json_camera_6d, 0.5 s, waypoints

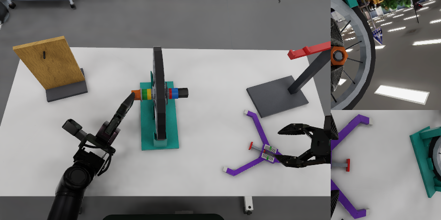R 350 110 814, -68 5 73, 38 -83 41, 76. L -100 -45 792, 56 -83 -4, 6 9 -99, 28. Camera 861, 3 -42 -90
{"right": {"position": [0.350, 0.110, 0.814], "rotation": [-0.630, -0.556, -0.543, 0.379, -0.830, 0.410], "gripper": 0.076}, "left": {"position": [-0.100, -0.045, 0.792], "rotation": [-0.827, -0.553, -0.103, 0.061, 0.095, -0.994], "gripper": 0.028}}

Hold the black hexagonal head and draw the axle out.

{"right": {"position": [0.222, -0.013, 0.739], "rotation": [-0.629, -0.440, -0.641, 0.147, -0.877, 0.457], "gripper": 0.050}, "left": {"position": [-0.099, -0.046, 0.792], "rotation": [-0.820, -0.561, -0.112, 0.067, 0.101, -0.993], "gripper": 0.000}}
